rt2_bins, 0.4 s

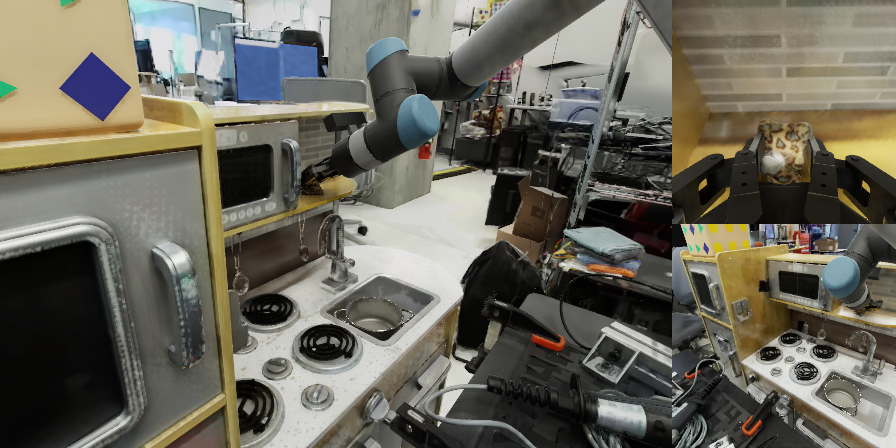R 789 -165 339, 85 0 -52, 0 -100 0, 35. Camera 229 398 548, 61 -71 -36, -75 -66 4

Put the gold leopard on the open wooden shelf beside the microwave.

0 128 128 128 128 128 128 60
